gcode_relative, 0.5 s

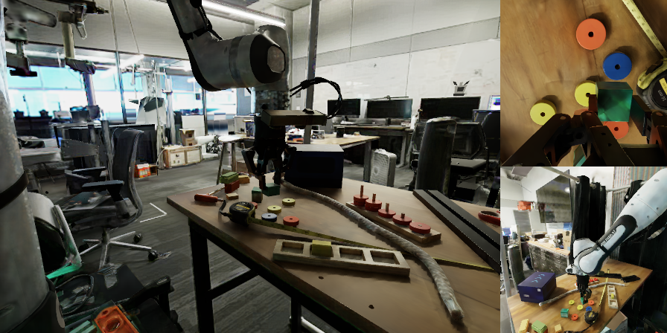R 494 138 81, -1 -2 -100, -97 26 0, 32. Camera 62 -300 259, 63 75 -21, 76 -65 -2

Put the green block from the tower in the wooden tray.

G91 G1 X-25.7 Y-44.0 Z-2.9 A0.0 B0.2 C12.9 S0.0
